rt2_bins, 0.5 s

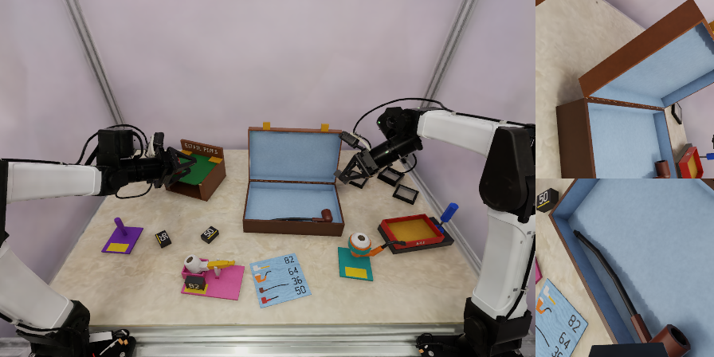R 384 -196 171, -1 77 -64, 66 -48 -58, 29. L 403 235 194, 58 -74 -34, -17 -51 84, 41. Camera -172 28 638, 76 -1 -65, -1 -100 1

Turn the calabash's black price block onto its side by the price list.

0 130 162 140 147 151 128 255 97 93 142 127 103 129 139
